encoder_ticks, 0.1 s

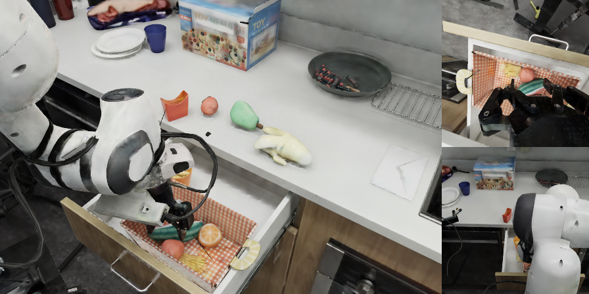R joints -1 8 9 -151 -30 159 3, 420 58 142, 5 -14 -99, -53 84 -14, 74. Camera 222 -388 811, 46 59 -66, 79 -61 0
2033,2143,2149,325,1712,3856,2085,74

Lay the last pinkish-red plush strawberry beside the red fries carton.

2044,2231,2114,358,1628,3900,2150,74
